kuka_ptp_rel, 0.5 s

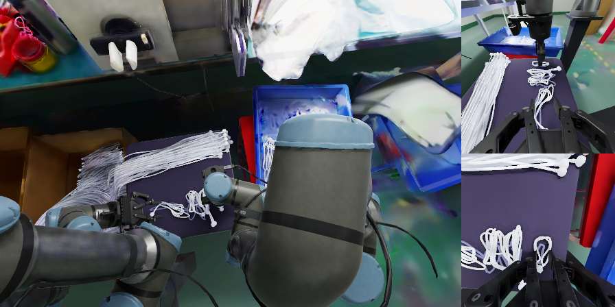R joints -23 -121 -142 -7 91 62, 262 19 -207, 1 0 -100, 8 -100 0, 28. L joints -29 -107 -153 -52 68 157, 252 242 -147, 2 -74 -67, -100 -3 1, 45. Camera 166 -4 752, 27 -4 -96, -16 -99 0

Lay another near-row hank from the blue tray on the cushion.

R: PTP_REL {A1 0.02, A2 5.03, A3 -0.15, A4 -4.87, A5 0.00, A6 0.02}
R: GRIP(30.1)
L: GRIP(45.0)
